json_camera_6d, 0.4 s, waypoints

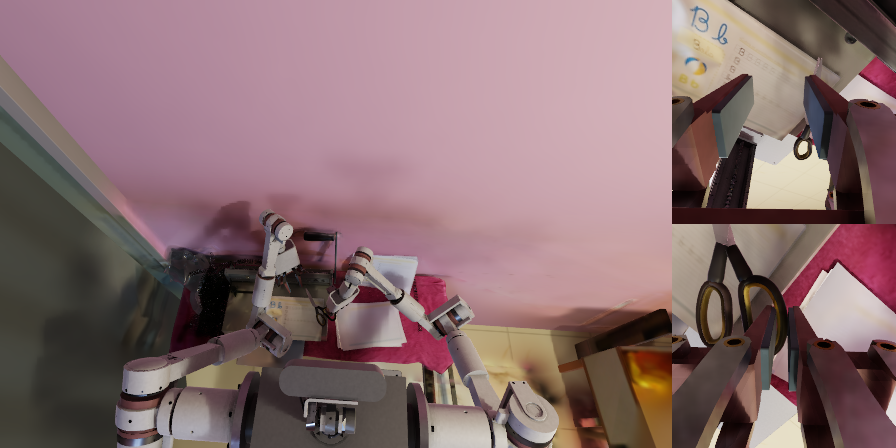R -8 289 1210, -17 48 86, 80 -43 41, 8. L -138 202 1199, 14 69 71, 87 -43 24, 34. Camera 1323, 1 -49 -87
{"right": {"position": [-0.008, 0.289, 1.210], "rotation": [-0.568, -0.762, 0.312, 0.805, -0.434, 0.406], "gripper": 0.008}, "left": {"position": [-0.138, 0.202, 1.199], "rotation": [-0.472, -0.585, 0.660, 0.871, -0.427, 0.245], "gripper": 0.034}}

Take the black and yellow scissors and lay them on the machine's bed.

{"right": {"position": [-0.032, 0.276, 1.213], "rotation": [-0.638, -0.715, 0.284, 0.745, -0.482, 0.460], "gripper": 0.000}, "left": {"position": [-0.124, 0.204, 1.198], "rotation": [-0.492, -0.563, 0.664, 0.858, -0.443, 0.260], "gripper": 0.035}}
